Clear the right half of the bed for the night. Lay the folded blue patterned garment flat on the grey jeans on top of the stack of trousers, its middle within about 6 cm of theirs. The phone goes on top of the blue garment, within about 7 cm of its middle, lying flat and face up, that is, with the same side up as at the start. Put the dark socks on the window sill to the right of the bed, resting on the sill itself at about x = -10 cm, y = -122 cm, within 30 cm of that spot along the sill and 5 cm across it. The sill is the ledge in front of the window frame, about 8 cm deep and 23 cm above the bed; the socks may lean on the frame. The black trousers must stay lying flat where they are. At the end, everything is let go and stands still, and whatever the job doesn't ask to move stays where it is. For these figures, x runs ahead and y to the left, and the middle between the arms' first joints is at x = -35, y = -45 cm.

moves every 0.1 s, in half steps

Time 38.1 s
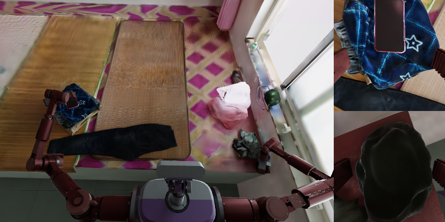C560 R684829316535593486464500407092e699701270 L332761414478589541589501545094e343730299

R500504500
R500506500
R500504500
R500502500
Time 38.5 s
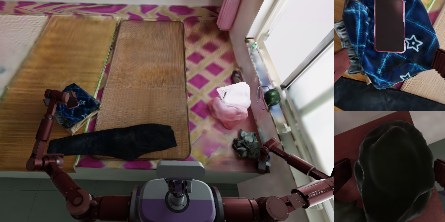C560 R684830316535593486464500407092e699701270 L332761414478589541589501545094e343730299

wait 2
R500498500
R498496499
hold
R500500500500500500460
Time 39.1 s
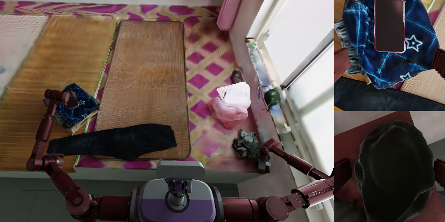C560 R684830316535593486464500407090e699701270 L332761414478589541589501545094e343730299

R500500500500500500460
R500498500500500500460
R500500500500500500460
R500500500500500500460
